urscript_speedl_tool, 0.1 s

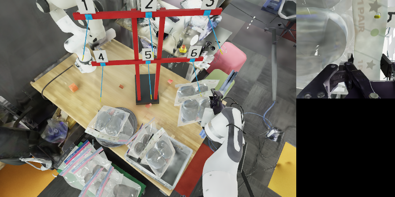R 372 908 565, -10 23 97, -4 -97 23, 47. Camera 1439, 1 86 50, 100 -1 0

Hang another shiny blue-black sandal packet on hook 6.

speedl(in_tool([-0.002, 0.012, 0.045, 0.00, 0.00, 0.00]), a=5)
rq_move(237)
